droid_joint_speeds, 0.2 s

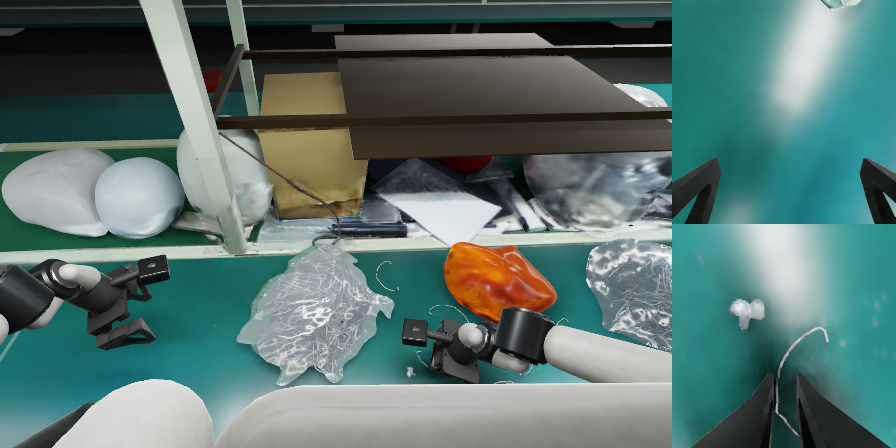R joints -4 63 -50 -127 -9 48 -32, 320 -143 13, 7 25 -96, 97 -24 1, 14. L joints 47 76 48 -123 10 22 -71, 369 401 118, 13 -28 -95, -91 -42 0, 89. Torso joints 673. Base. Camera 63 59 672, 70 -1 -71, -1 -100 0

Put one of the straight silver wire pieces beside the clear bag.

[0.01, 0.00, 0.01, -0.02, -0.05, 0.01, 0.03, 1.00, 0.00, 0.00, 0.00, 0.00, 0.00, 0.00, 0.00, 0.01, 0.000, 0.000, 0.000, 0.00]
